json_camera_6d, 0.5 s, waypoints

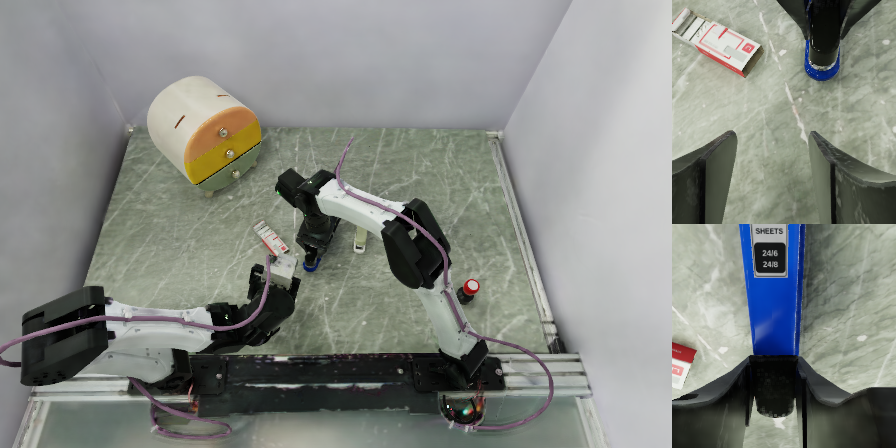R -53 65 1033, 3 39 92, 93 33 -17, 28. L -130 132 944, 21 -55 81, 94 33 -2, 52. Camera 948, 4 -52 -85
{"right": {"position": [-0.053, 0.065, 1.033], "rotation": [0.371, -0.859, 0.352, 0.928, 0.331, -0.169], "gripper": 0.028}, "left": {"position": [-0.130, 0.132, 0.944], "rotation": [0.255, -0.772, -0.583, 0.945, 0.327, -0.020], "gripper": 0.052}}

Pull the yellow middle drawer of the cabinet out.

{"right": {"position": [-0.027, -0.007, 1.071], "rotation": [0.401, -0.907, 0.128, 0.905, 0.371, -0.207], "gripper": 0.021}, "left": {"position": [-0.129, 0.092, 0.919], "rotation": [0.136, -0.767, -0.627, 0.977, 0.210, -0.045], "gripper": 0.041}}
